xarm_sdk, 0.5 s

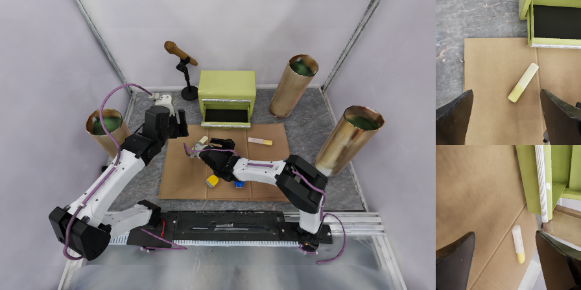R 324 24 81, 84 12 -53, 55 -24 80, 71. L 329 225 231, 85 -1 -52, 4 -100 8, 75. Camera -98 6 853, 49 7 -87, 8 -100 -3
right.set_servo_cartesian([324.2, 24.3, 80.9, 123.5, -15.4, 88.3])
right.set_gripper_position(709)
left.set_servo_cartesian([329.1, 225.0, 230.6, 171.1, -58.3, 9.8])
left.set_gripper_position(749)

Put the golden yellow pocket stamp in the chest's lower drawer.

right.set_servo_cartesian([291.3, 42.4, 100.5, 132.3, -28.8, 85.2])
right.set_gripper_position(802)
left.set_servo_cartesian([262.8, 252.5, 199.5, 176.6, -52.0, 6.3])
left.set_gripper_position(755)
